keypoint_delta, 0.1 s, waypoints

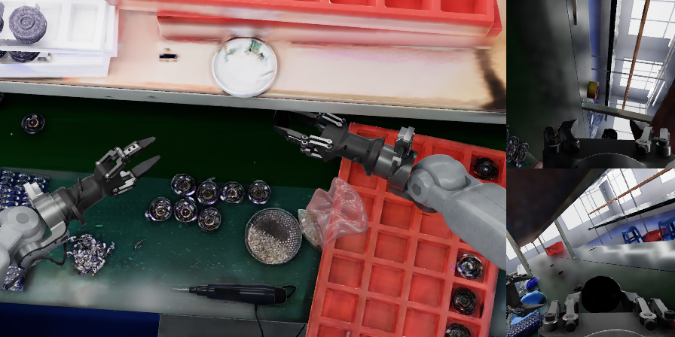R 59 1124 428, -90 12 42, 43 42 80, 51. L -189 1132 372, 78 12 61, 1 -98 19, 72. Camera 1324, 0 96 28, 100 0 0

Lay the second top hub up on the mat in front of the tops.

R440490513507470463452433404 L581499472459443512526438503
